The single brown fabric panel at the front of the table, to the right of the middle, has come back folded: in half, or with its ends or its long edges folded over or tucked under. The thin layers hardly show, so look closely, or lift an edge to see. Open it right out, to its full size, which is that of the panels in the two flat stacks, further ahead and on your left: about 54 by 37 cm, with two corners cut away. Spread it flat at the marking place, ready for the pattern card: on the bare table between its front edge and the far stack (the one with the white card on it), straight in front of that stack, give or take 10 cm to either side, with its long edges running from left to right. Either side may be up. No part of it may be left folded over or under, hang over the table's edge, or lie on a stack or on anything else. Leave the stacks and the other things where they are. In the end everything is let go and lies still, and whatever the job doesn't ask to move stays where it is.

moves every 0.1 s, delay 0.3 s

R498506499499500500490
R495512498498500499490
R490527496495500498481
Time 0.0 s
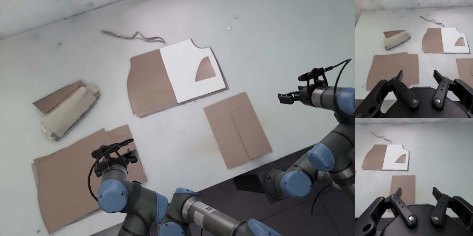C575 R612732344481588543593502537088 L444728278480587544593503538088

R486537496493500497491
R482552494491501496482
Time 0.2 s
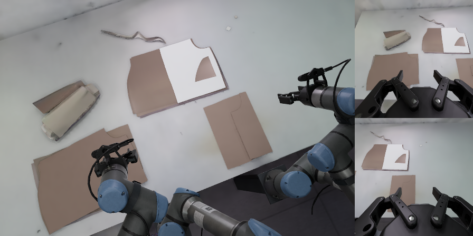C575 R612733344481589543593502537083 L444728278480587544593503538088

R478557493490501496490
R477562491490501496481
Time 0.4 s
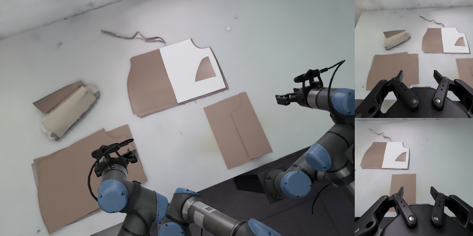C575 R610738343483590540593502537074 L444728278480587544593503538088

R477562492489500496490
R477562492489500496481
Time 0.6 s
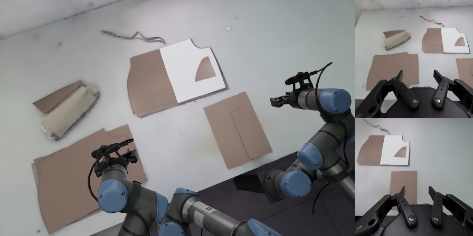C575 R607748342485593535593501536065 L444728278480587544593503538088

R477562492489500495490
R478561491489501495481
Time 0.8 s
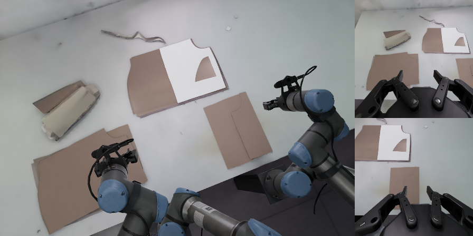C575 R603759341488595529593501535055 L444728278480587544593503538088

R478562491489501495490
R477562492489501496484
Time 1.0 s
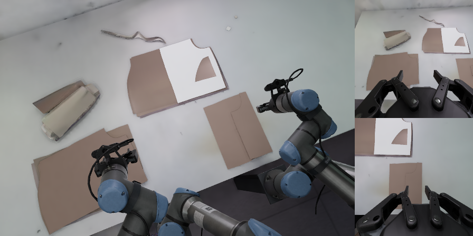C575 R599770339490597522594501535045 L444728278480587544593503538088

R477562492490500496493
R478561492491500497494
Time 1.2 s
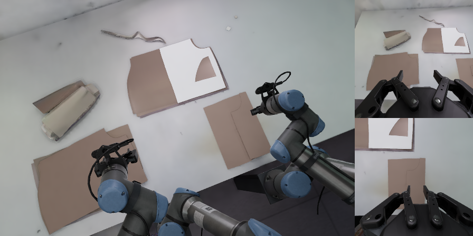C575 R595781338494599515594501535036 L444728278480587544593503538088

R480562492493500497500
R483556493495501498500
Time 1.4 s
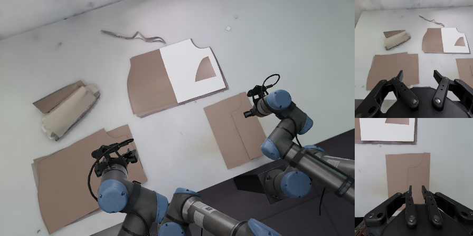C575 R591792336496600509594500534028 L444728278480587544593503538088

R486551494497500498500
R490535496
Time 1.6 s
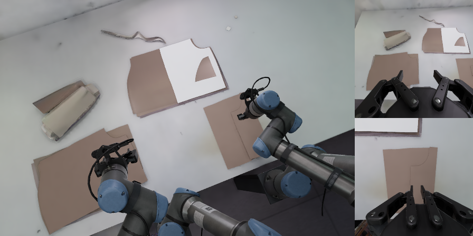C575 R587803335498600503594500534024 L444728278480587544593503538088

R493526497
R497511499
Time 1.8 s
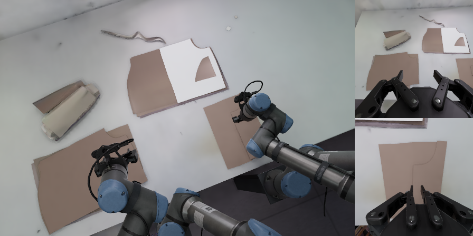C575 R584814334500600501594500534024 L444728278480587544593503538088

R499506499
hold
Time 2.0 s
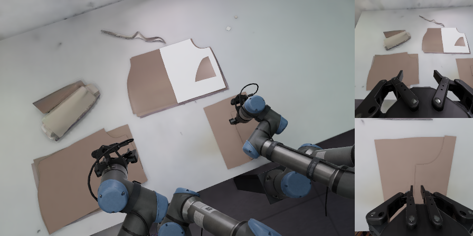C575 R582820333500600500594500534024 L444728278480587544593503538088

hold
R501503500
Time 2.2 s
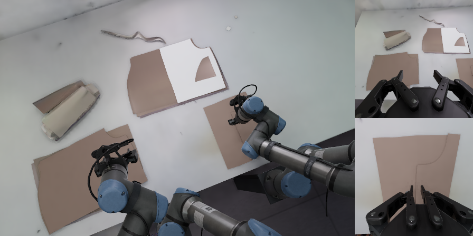C575 R581822333500600500594500534024 L444728278480587544593503538088

R502505501
R503507501
R502507501
R502507501
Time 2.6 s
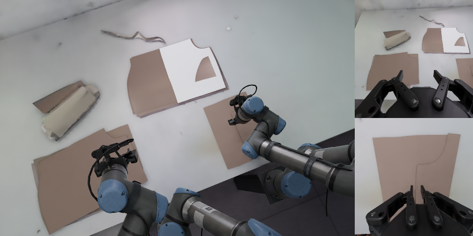C575 R582822333500600500594500534024 L444728278480587544593503538088

R502506501
R502504500
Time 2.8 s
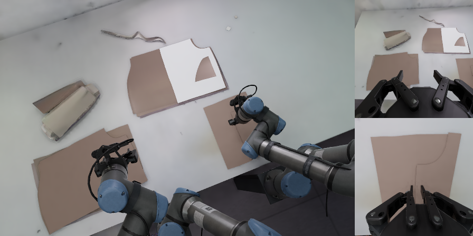C575 R582824333500600500594500534024 L444728278480587544593503538088

R502504500
R501504500
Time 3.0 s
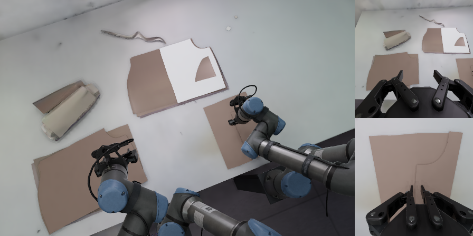C575 R582825333500600500594500534024 L444728278480587544593503538088

R501504501
R501504500
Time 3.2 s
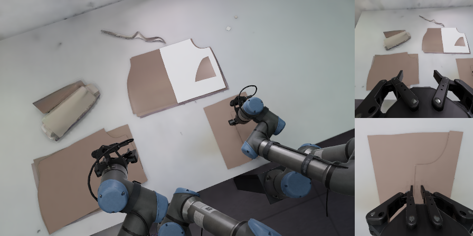C575 R583825333500600500594500534024 L444728278480587544593503538088

R502504500
R502503500
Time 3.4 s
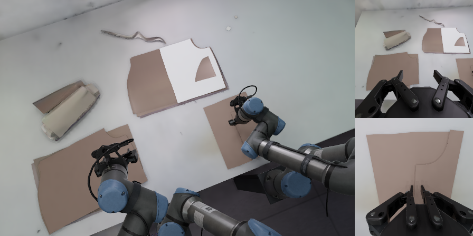C575 R583826333500600500594500534024 L444728278480587544593503538088

R501503501
R501503501
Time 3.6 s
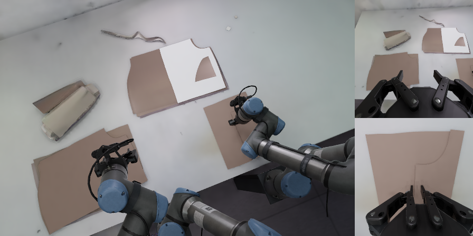C575 R583827333500600500594500534024 L444728278480587544593503538088

R501503500
R501503500
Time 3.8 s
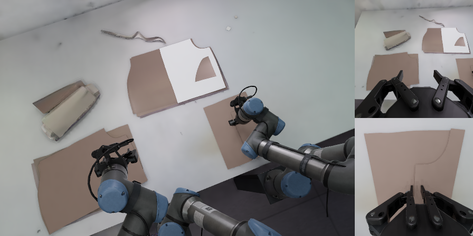C575 R583827333500600500594500534024 L444728278480587544593503538088

R501503500
R500503500
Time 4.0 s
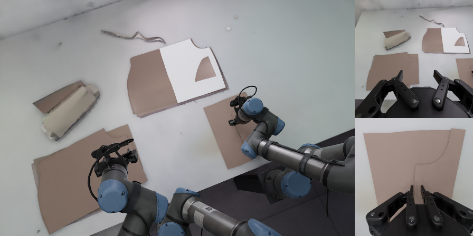C575 R583828333500600500594500534024 L444728278480587544593503538088

R501503500
R500503500
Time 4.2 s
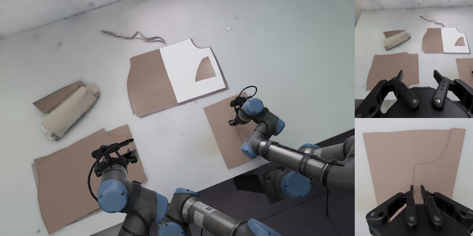C575 R583828333500600500594500534024 L444728278480587544593503538088

R500503500
R500502500500500500476
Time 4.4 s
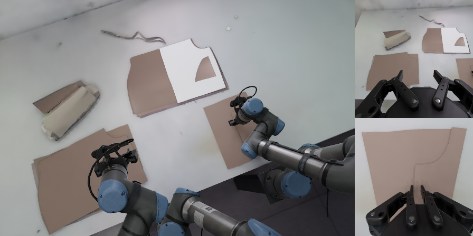C575 R583828333500600500594500534024 L444728278480587544593503538088

R500501500500500500476
R500500500500500500477
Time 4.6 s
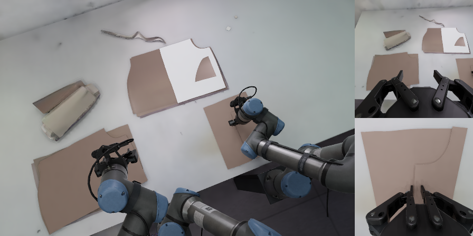C575 R583829333500600500594500534024 L444728278480587544593503538088

R500500500500500500492
R500500500500500500492
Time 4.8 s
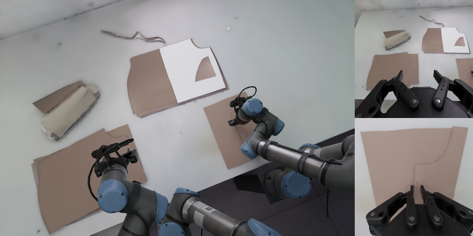C575 R583829333500600500594500534016 L444728278480587544593503538088

R500500500500500500492
hold
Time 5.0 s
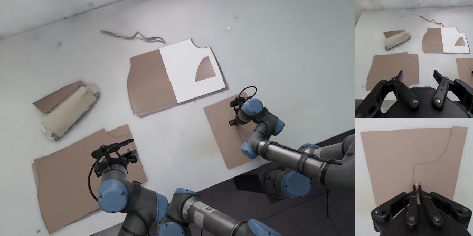C575 R583829333500600500594500534009 L444728278480587544593503538088

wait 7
R501496500
R502491501
R504477502
R506465503
R509452504
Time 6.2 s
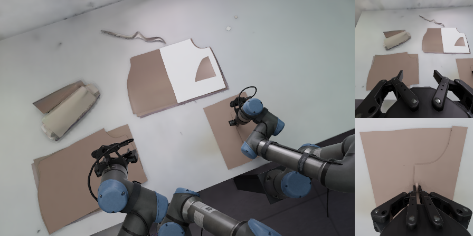C575 R584829333501600500594500534009 L444728278480587544593503538088

R511446505
R512441505
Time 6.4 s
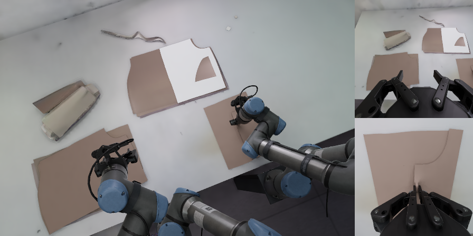C575 R584825334501600500594500534009 L444728278480587544593503538088

R512439505
R511438504
